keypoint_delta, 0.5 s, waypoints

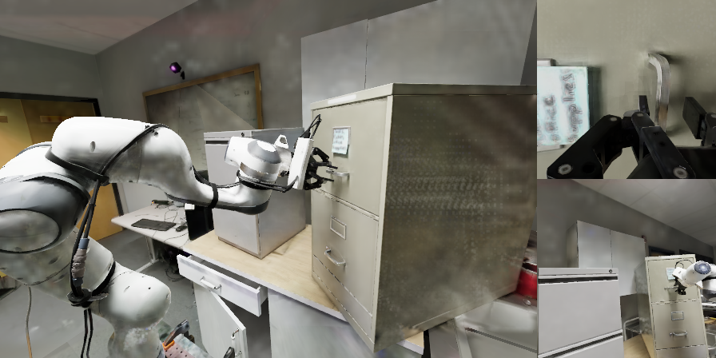R 198 157 692, 91 30 30, -28 95 -11, 39. Camera 690, -1 23 97, 100 5 0

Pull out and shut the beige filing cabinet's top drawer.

R502499502503491501502500502
